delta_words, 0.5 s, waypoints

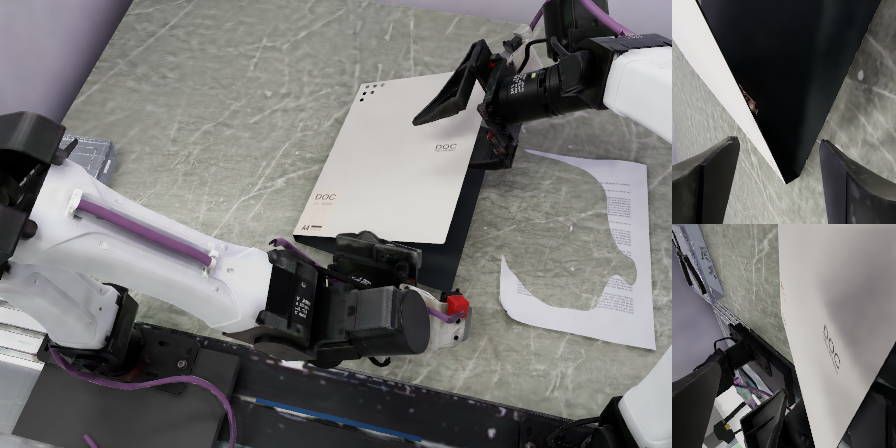R 137 561 427, -71 65 27, 60 76 -25, 81. L 45 615 276, 47 58 66, 0 75 -66, 54. Camera 712, 0 88 47, 100 0 0

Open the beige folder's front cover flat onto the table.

R right 0 close 1 L right 19 up 25 away 6 tipaway 7 ccw 4 tipright 4 close 1
